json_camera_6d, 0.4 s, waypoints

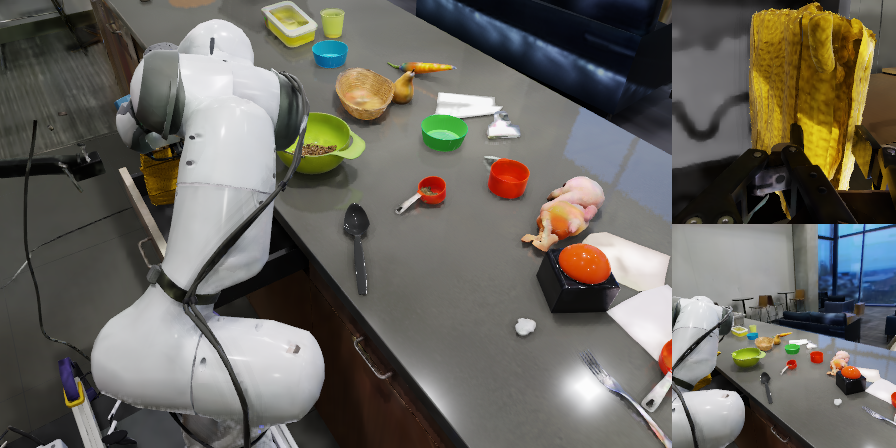R -407 -187 1277, -23 41 88, -47 -84 27, 41. Camera 786, 0 -72 -69
{"arm": {"position": [-0.407, -0.187, 1.277], "rotation": [-0.854, 0.348, -0.386, -0.466, -0.843, 0.270], "gripper": 0.041}}

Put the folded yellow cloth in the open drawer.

{"arm": {"position": [-0.379, -0.142, 1.283], "rotation": [-0.852, 0.361, -0.379, -0.468, -0.850, 0.241], "gripper": 0.005}}
